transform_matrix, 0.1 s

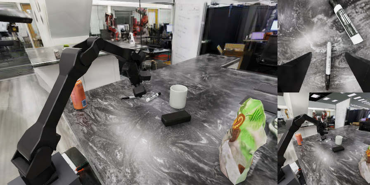R 532 95 41, 38 8 -92, -55 -78 -29, 71. Camera 10 -374 388, 66 60 -45, 66 -75 -4
matrix: 0.746 -0.549 0.377 0.532 -0.617 -0.783 0.081 0.095 0.251 -0.293 -0.923 0.041; gripper: 0.071

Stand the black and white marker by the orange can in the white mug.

matrix: 0.765 -0.571 0.298 0.536 -0.613 -0.787 0.066 0.097 0.197 -0.234 -0.952 0.028; gripper: 0.036
